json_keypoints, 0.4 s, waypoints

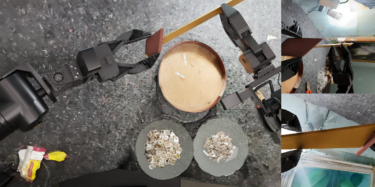R 533 -246 238, 86 49 -15, 1 28 96, 42. L 458 -78 185, 38 -90 -22, -92 -39 -3, 46. Camera 306 6 873, 4 -8 -100, -1 -100 8
{"right": {"points": [429.8, -304.6, 256.2, 532.7, -254.8, 208.3, 533.1, -237.1, 267.9]}, "left": {"points": [412.1, 29.3, 212.0, 427.6, -91.0, 184.3, 488.5, -65.5, 186.4]}}

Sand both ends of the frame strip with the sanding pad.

{"right": {"points": [429.7, -304.6, 255.9, 532.8, -248.8, 228.4, 532.9, -243.2, 247.6]}, "left": {"points": [404.5, 35.9, 182.5, 440.9, -75.8, 156.0, 459.4, -68.1, 156.4]}}
